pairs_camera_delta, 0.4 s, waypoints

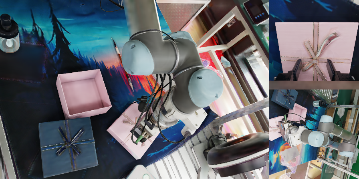R 19 127 795, -39 39 83, -58 60 -55, 48. Camera 761, 39 -39 -83

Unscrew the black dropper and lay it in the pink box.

position x=-40 y=-66 z=-66 rotation rx=+7.9 ry=-3.7 rz=+14.1 grip=+52
